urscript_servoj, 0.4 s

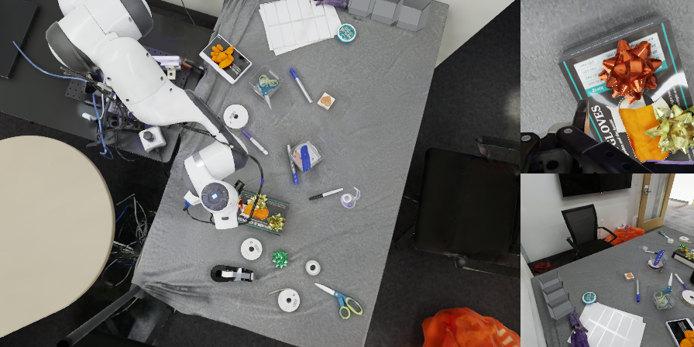R joints -27 21 -10 -116 7 136 -21, 487 -356 168, 2 2 -100, 38 93 3, 88. Camera 601 -371 1312, -4 12 -99, 96 30 0
servoj([-0.4768, 0.3581, -0.1722, -2.0166, 0.1286, 2.3805, -0.3682])
rq_move(0)

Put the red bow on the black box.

servoj([-0.4611, 0.3182, -0.1856, -2.0050, 0.0784, 2.3299, -0.3225])
